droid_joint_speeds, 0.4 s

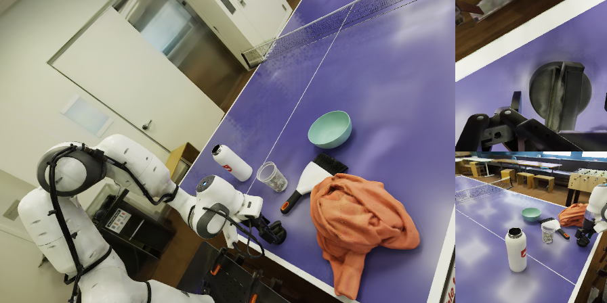R joints -5 27 -2 -157 -1 184 23, 362 -37 32, 0 0 -100, 49 87 0, 88. Camera 249 -692 718, 30 84 -45, 50 -54 -68

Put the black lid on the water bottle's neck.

[0.00, 0.11, 0.00, 0.04, 0.00, 0.07, 0.00, 0.00]
